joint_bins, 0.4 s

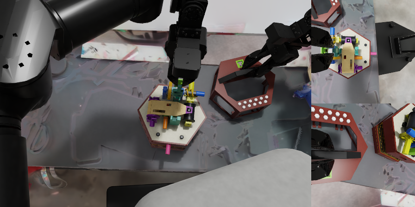R joints -73 -41 98 -46 -29 -20 69, 508 -261 123, -10 49 -87, 98 21 0, 18. L joints -98 8 -108 -61 19 -49 -86, 409 -20 293, -26 3 -96, 17 99 -1, 9. Camera 151 56 914, 31 -2 -95, -5 -100 0

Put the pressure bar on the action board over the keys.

128 128 128 128 128 128 128 0 131 127 128 130 124 127 131 0
